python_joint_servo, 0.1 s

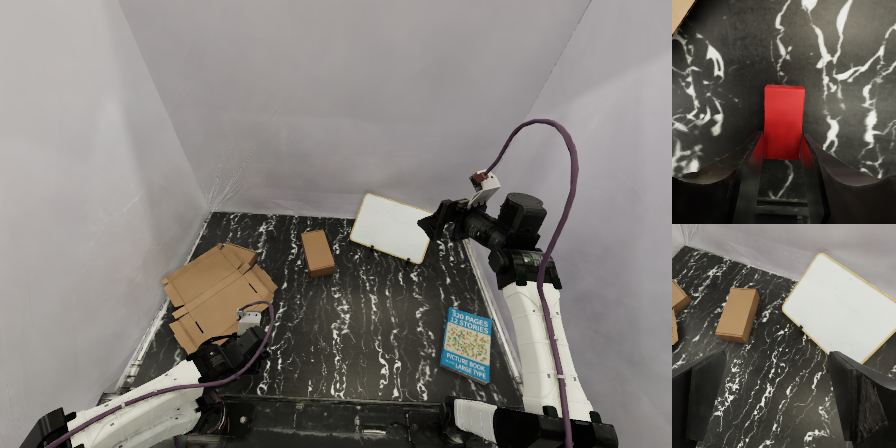R joints -5 75 89 -29 -33 0, 381 -244 409, 85 47 -23, 45 -88 -14, 89. L joints -44 46 20 -42 -24 -41, 141 234 36, 54 4 -84, 3 -100 -3, 29. Camera -104 6 887, 68 0 -73, 3 -100 3
right.servo_j([-0.081, 1.310, 1.547, -0.510, -0.576, 0.005])
right.gripper.move(0.089)
left.servo_j([-0.776, 0.797, 0.353, -0.732, -0.417, -0.712])
left.gripper.move(0.029)

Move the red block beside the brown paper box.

left.servo_j([-0.793, 0.792, 0.342, -0.689, -0.417, -0.714])
left.gripper.move(0.018)
